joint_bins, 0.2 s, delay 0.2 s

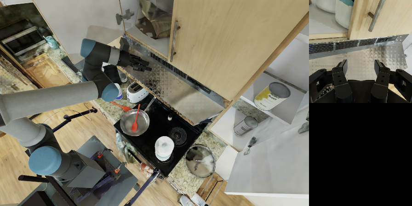R joints -190 -85 112 -174 -117 -1, 620 -83 926, 66 -57 -49, -51 -82 26, 53. Camera 228 -460 1444, 40 34 -85, 64 -76 0

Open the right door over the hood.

121 127 116 136 139 132 158
